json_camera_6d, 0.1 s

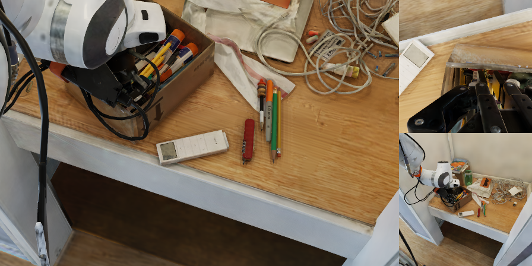R -143 -66 1013, -1 53 85, -83 -47 29, 14. Camera 930, 0 -51 -86
{"arm": {"position": [-0.143, -0.066, 1.013], "rotation": [-0.554, 0.700, -0.450, -0.832, -0.474, 0.288], "gripper": 0.014}}

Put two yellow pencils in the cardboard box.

{"arm": {"position": [-0.134, -0.071, 1.011], "rotation": [-0.549, 0.719, -0.427, -0.836, -0.472, 0.281], "gripper": 0.000}}
